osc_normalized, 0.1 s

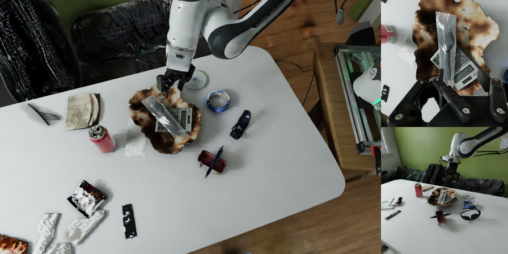R 772 121 164, 19 16 -97, -72 -65 -24, 63. Camera 674 623 881, 3 -46 -89, -100 -7 0

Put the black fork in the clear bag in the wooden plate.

[0.000, -0.002, 0.001, -0.001, -0.003, 0.001, -0.93]
